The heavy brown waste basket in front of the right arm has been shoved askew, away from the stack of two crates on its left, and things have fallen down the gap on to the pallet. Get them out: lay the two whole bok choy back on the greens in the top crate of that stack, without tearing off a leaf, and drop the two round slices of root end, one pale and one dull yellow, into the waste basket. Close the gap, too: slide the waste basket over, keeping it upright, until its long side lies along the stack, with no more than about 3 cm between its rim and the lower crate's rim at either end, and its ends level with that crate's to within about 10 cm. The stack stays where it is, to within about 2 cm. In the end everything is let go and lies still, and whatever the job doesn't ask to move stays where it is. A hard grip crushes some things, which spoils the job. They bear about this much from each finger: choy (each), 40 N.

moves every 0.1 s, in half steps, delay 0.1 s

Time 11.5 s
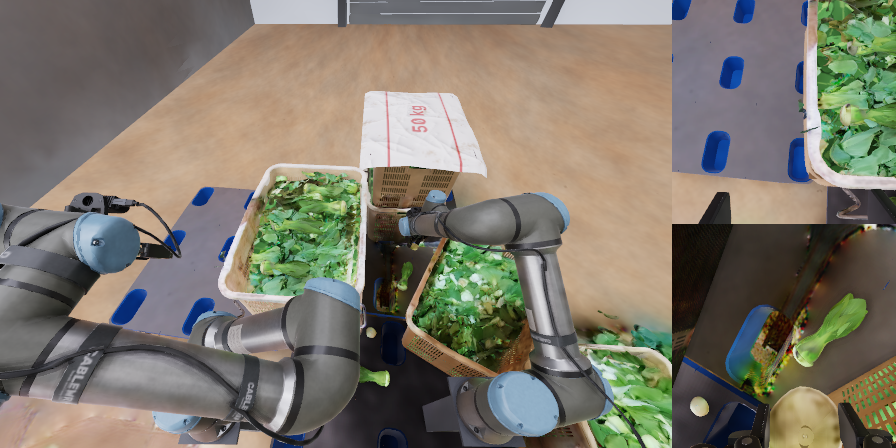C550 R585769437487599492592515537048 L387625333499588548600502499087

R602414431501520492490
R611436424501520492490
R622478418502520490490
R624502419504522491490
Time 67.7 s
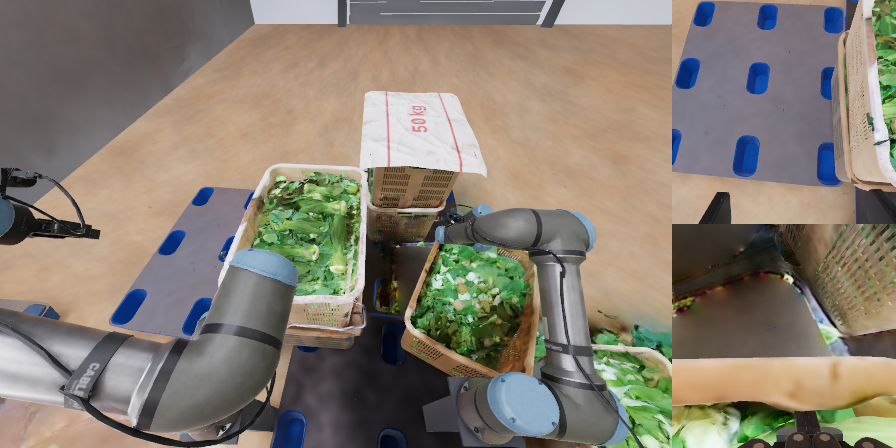C550 R632782458483594529550483585000 L350613337499588548600502499087

hold
R499498506
R496496509502498502500
R477492506
R458488499
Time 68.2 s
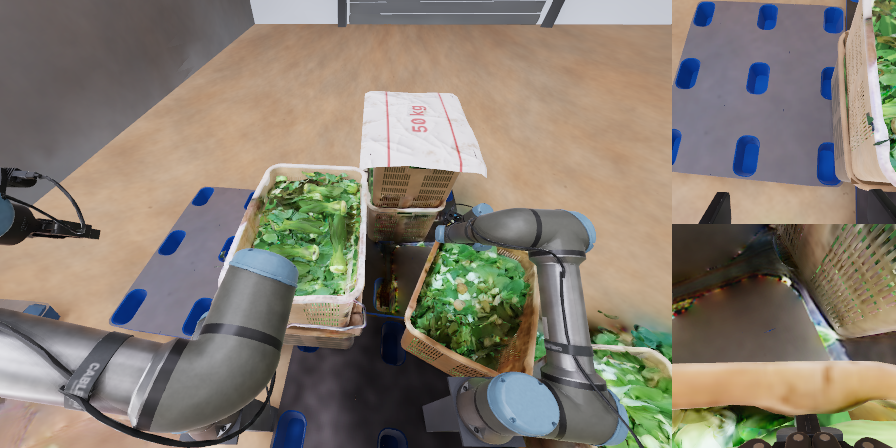C550 R632782460482594530549482585000 L350613337499588548600502499087

R444490496
R500500500500500500500
R500500500
R500498500
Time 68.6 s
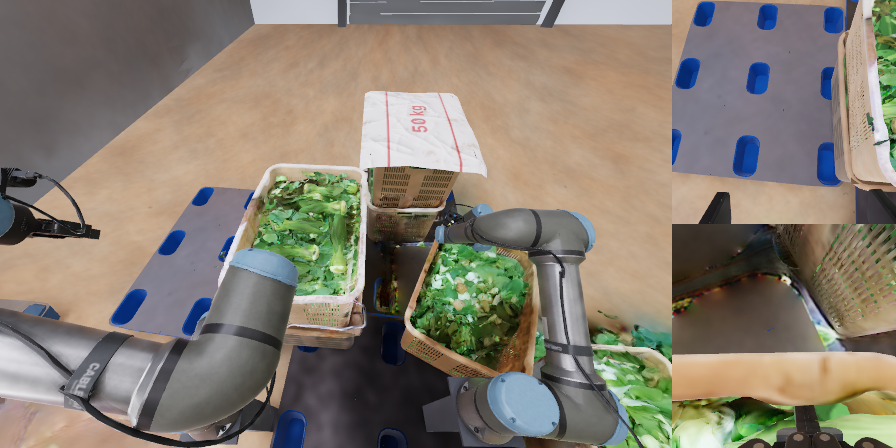C550 R632782459483594530550482585000 L350613337499588548600502499087

R500496502
R506496501
hold
hold
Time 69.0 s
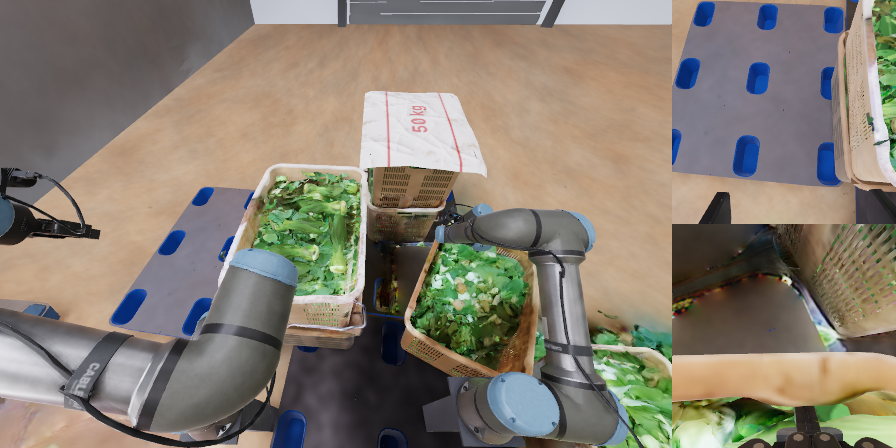C550 R632782459482594530550483585000 L350613337499588548600502499087

hold
R480492509500496500500
R458484517502494500500
R442478516
R500500500500500500500
R500500500
